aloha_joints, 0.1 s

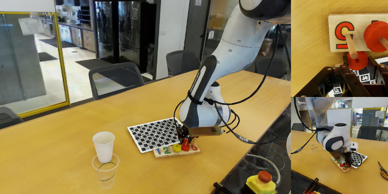R joints -33 29 5 -143 6 187 1, 446 -247 16, 21 -9 -97, 59 81 5, 37. Camera 105 450 593, 60 -68 -42, -74 -68 4
[-0.582, 0.510, 0.083, -2.491, 0.104, 3.257, 0.018, 0.42]

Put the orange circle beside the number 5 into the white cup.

[-0.587, 0.500, 0.086, -2.493, 0.105, 3.247, 0.015, 0.00]
